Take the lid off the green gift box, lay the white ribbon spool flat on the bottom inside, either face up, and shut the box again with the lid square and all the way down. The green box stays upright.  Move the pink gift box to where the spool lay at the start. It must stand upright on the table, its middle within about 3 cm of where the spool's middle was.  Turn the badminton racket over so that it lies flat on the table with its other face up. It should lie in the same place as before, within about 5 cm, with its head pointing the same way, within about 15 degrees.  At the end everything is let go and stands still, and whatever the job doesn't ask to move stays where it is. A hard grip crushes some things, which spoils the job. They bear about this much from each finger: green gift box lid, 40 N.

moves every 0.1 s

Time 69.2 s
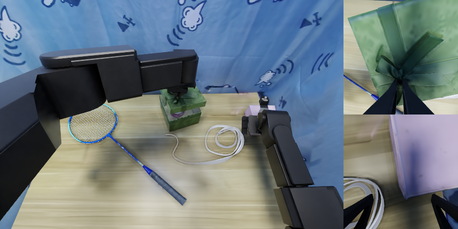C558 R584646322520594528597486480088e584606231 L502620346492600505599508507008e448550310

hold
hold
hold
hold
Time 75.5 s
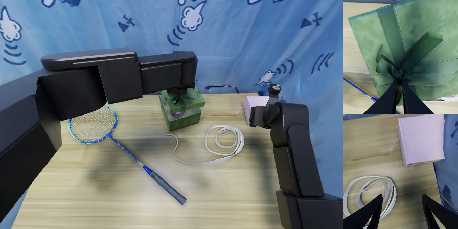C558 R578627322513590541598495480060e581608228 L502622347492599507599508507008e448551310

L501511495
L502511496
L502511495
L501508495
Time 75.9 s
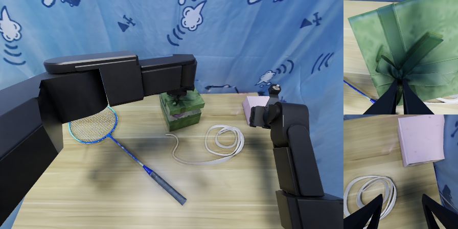C558 R578627322513590541598495480060e581608228 L501624347492599506599508507008e448553309

L502505496
L502504496
L502505496
L502505496
L502504496
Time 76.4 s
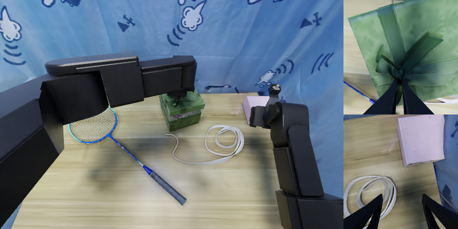C558 R578627322513590541598495480060e581608228 L502625346492600506599508507008e448554309

L501502498
hold
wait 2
L498500496
L496500493
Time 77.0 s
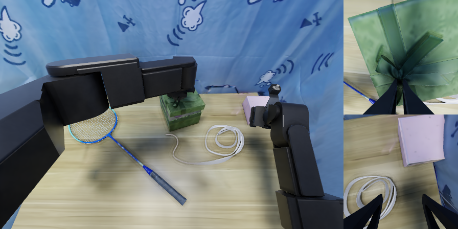C558 R578627322513590541598495480060e581608228 L502626345492600505599508507008e448554309

L495500491
L494500491
L491500494
L488501494
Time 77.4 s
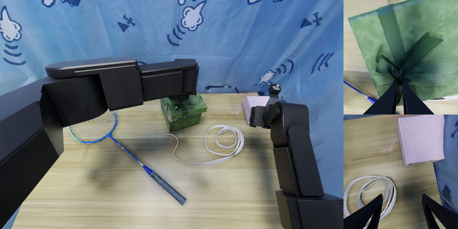C558 R578627322513590541598495480060e581608228 L503625342493600506600507506008e448555308

L488502493
L489502493
L491502495
L492502498
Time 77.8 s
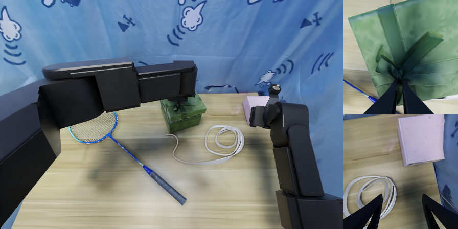C558 R578627322513590541598495480060e581608228 L502625341493600506600506506008e446555308

L492502499
L492502499
L492502498
L493501499
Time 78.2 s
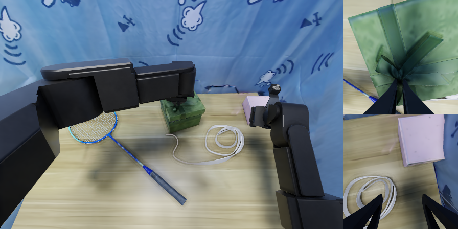C558 R578627322513590541598495480060e581608228 L501626340493600506600507506008e445556308

L496500500
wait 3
L499500499
L498500497
L498502497
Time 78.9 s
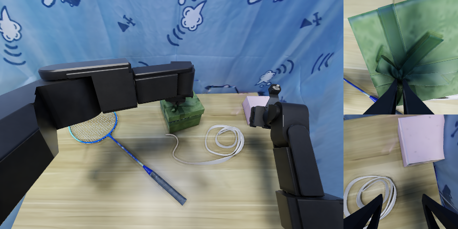C558 R578627322513590541598495480060e581608228 L500625340493600506600507507008e444556308

L498504498
L499506498
L499507498
L498507498
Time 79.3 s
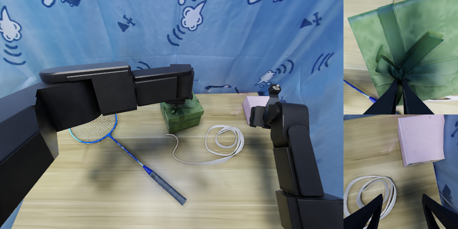C558 R578627322513590541598495480060e581608228 L500627339493600506600507506008e444557307

L498507499
L498505501
L498503501
L498501501
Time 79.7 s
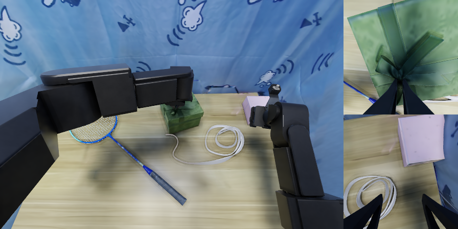C558 R578627322513590541598495480060e581608228 L500629339493600506600507506008e444558307

L498501501
L499501501
hold
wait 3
L500502501502501499500
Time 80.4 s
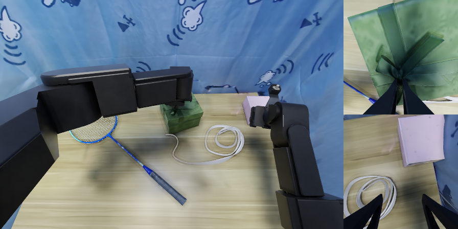C558 R578627322513590541598495480060e581608228 L500629339493600506600507506008e444559306

L500505501503501498500
L499506500503500498500
L499505500503499498500
L500503501504500497500
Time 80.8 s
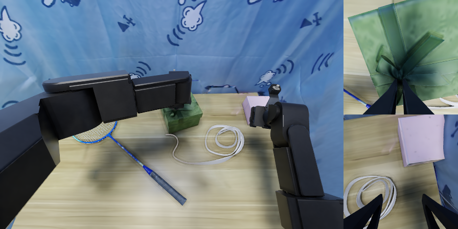C558 R578627322513590541598495480060e581608228 L500632339494599511600505506008e443562304

L499504500504500497500
L499504500503500497500
L500504500503500497500
L499503500503500498500
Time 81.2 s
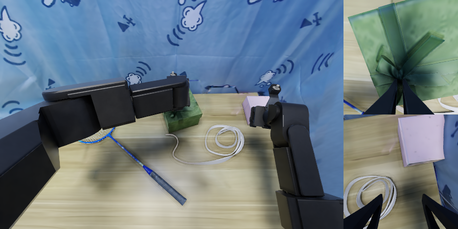C558 R578627322513590541598495480060e581608228 L499634340497599516600502507008e441566302

L499503499
hold
hold
hold
hold
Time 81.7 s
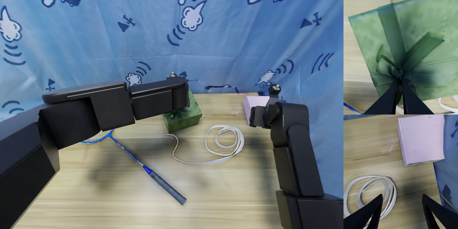C558 R578627322513590541598495480060e581608228 L499635340498599517600501507008e441567302

hold
hold
hold
L499501499500500500518
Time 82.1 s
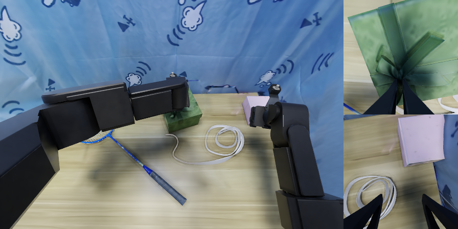C558 R578627322513590541598495480060e581608228 L499635340498598517600501507008e440567301

L499500499500500500518
L500499500500500499513
L502497501
L502497501
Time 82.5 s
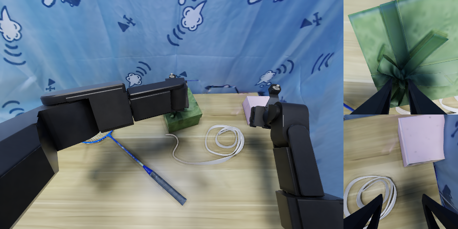C558 R578627322513590541598495480060e581608228 L499636340498599517600500507025e440567301

L502498501
L502498501
L501498501
L502498500
L501493499
L501487498
L501483499
L499480502
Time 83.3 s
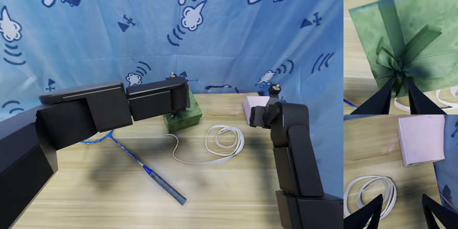C558 R578627322513590541598495480060e581608228 L500632338500599516600499507025e439566302

L495474504
L492472502
L479466502
L469460501
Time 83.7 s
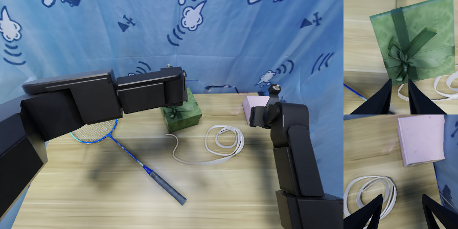C558 R579627322513590541598495480060e581608228 L495622337500599516600499507025e433560304

L468464503
L476471502
L492484499
L498492500
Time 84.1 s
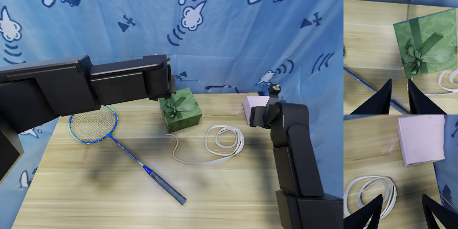C558 R578627322513590541598495480060e581608228 L487613337500598517600499507025e424553304

L499496501
L499497501
L499497502
L499497502
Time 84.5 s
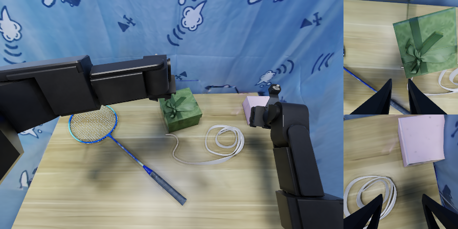C558 R578627322513590541598495480060e581608228 L487613337500598517600499507025e424553304

L499497502
L499498502
hold
hold
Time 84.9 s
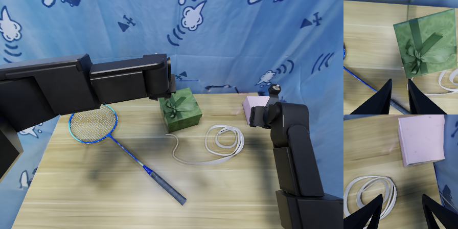C558 R578627322513590541598495480060e581608228 L487613337499598518600499507025e425552304

hold
hold
hold
hold
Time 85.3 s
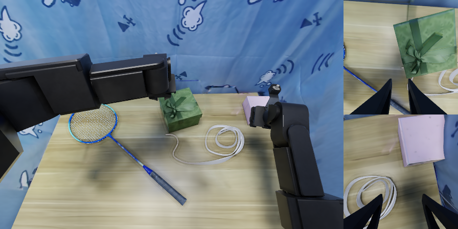C558 R578627322513590541598495480060e581608228 L487613337499598518600499507025e425552304

hold
hold
hold
hold
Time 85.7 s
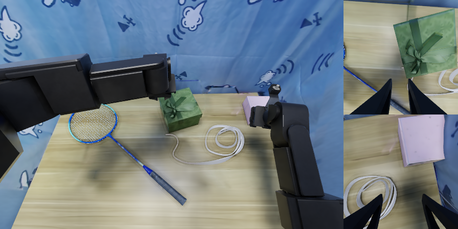C558 R578627322513590541598495480060e581608228 L487613337499598518600499507025e425552304

hold
hold
hold
hold
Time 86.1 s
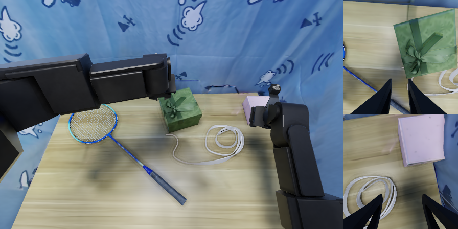C558 R578627322513590541598495480060e581608228 L487613337499598518600499507025e424552304

done
